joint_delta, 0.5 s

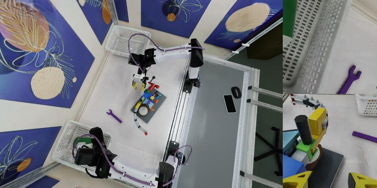R joints 14 111 92 -48 -65 -65, 374 -57 193, -7 92 -39, 100 6 -2, 31. L joints 5 114 106 -45 12 -26, 525 312 185, 60 -14 -79, 32 -86 40, 93. Camera 293 115 847, 8 -22 -97, -95 -31 -1

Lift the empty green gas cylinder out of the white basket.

R500500500500500500501 L539540445650431617501
